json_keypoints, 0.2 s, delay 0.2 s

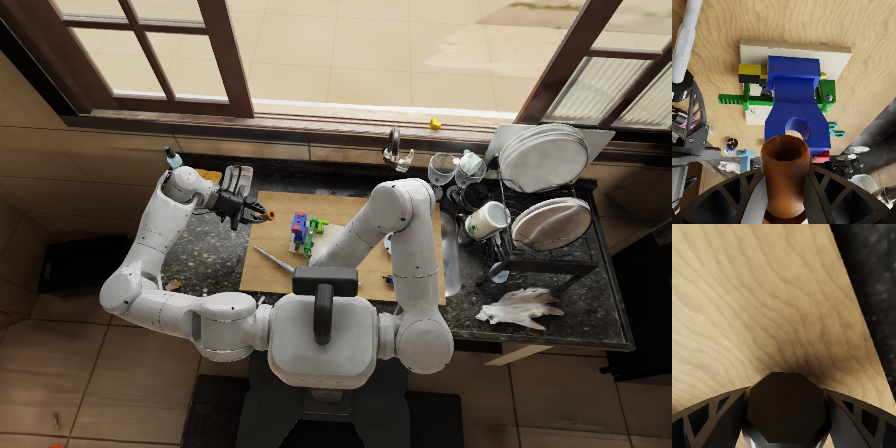R 246 99 37, 20 38 -90, -86 50 2, 40. L 384 215 176, 1 -79 -61, 100 1 1, 24. Camera -178 -25 1209, 47 2 -88, 6 -100 1
{"right": {"points": [222.2, 53.8, 145.2, 272.0, 83.9, 36.1, 220.3, 114.2, 37.3]}, "left": {"points": [383.0, 309.6, 248.9, 405.8, 214.7, 175.8, 362.2, 214.4, 175.5]}}

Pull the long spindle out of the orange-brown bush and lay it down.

{"right": {"points": [222.4, 53.8, 143.1, 255.1, 93.7, 34.4, 237.9, 103.8, 34.7]}, "left": {"points": [383.3, 310.0, 249.2, 394.6, 215.3, 175.7, 374.6, 215.2, 175.5]}}
